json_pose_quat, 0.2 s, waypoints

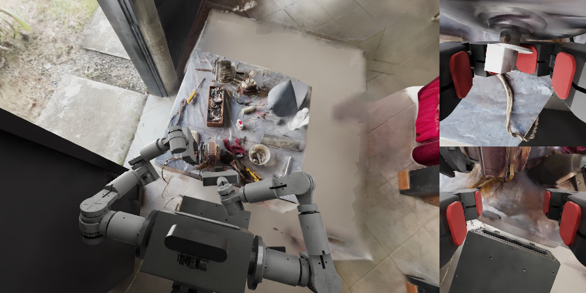R 359 39 68, 32 17 -93, 31 -95 -6, 106. L 431 192 23, 3 -9 -100, -95 -32 0, 1. Camera 128 -36 1303, 30 7 -95, 23 -97 0
{"right": {"position": [0.359, 0.039, 0.068], "rotation": [0.059, -0.971, -0.148, -0.176], "gripper": 0.106}, "left": {"position": [0.431, 0.192, 0.023], "rotation": [0.029, 0.811, -0.583, 0.040], "gripper": 0.001}}

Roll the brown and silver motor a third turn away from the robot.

{"right": {"position": [0.356, 0.044, 0.068], "rotation": [0.064, -0.971, -0.148, -0.175]}, "left": {"position": [0.427, 0.192, 0.023], "rotation": [0.033, 0.804, -0.592, 0.040], "gripper": 0.000}}
